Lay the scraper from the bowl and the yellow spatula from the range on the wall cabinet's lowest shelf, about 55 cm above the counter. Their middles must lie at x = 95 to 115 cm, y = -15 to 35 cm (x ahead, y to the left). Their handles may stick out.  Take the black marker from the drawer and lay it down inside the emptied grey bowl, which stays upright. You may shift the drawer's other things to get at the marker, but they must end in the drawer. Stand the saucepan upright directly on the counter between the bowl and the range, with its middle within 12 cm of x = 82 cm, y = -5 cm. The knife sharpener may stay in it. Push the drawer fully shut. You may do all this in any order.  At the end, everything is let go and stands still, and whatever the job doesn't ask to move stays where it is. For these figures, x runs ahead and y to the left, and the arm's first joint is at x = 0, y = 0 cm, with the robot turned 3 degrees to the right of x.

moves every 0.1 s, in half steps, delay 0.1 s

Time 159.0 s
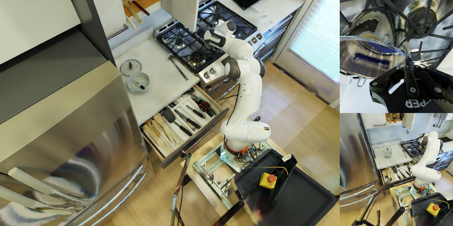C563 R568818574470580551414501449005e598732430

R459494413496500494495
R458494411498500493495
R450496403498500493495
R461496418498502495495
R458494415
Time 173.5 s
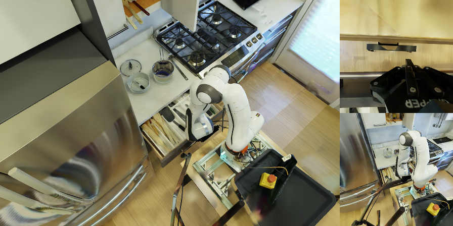C563 R553883386516597481423500436001e550713394

R424512600523498519498
R421512601521498518498
R424512598521496518498
R439512580518496515498
R439512582518496515498
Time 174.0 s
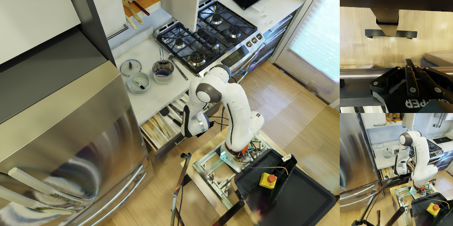C563 R541884400507599491422500437001e550714396

R436512585520496516498
R446512574517496512498
R439512582518496515498
R432512588520496516498e498536542
R443512577518496515498
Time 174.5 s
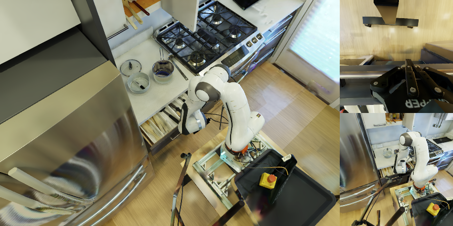C563 R533884410501600498423500436001e550716399

R436512585520498516498
R431510592522500516498
R443510577519500513498
R439510582521500514498
R435508587521498514498
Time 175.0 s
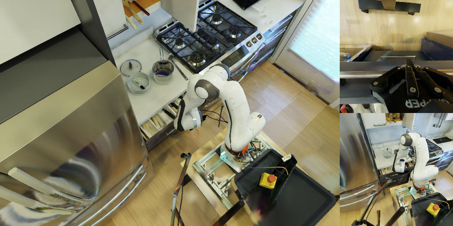C563 R524884421493600507423499436001e551720403

R446508574517498512498
R439508582519498513498
R432506588521498514498e492540529
R443506577519498513498
R436506583521498514498
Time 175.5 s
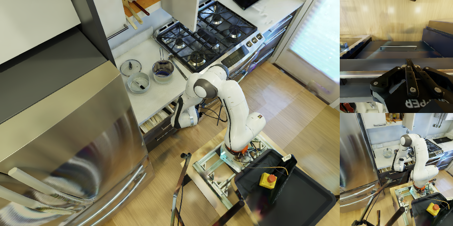C563 R515885431487598514423499436001e550723406

R432504590522500516498
R443504577521500514498
R439504580521500514498e488540521
R443502577519502513498e487540519
R444502573519502513498
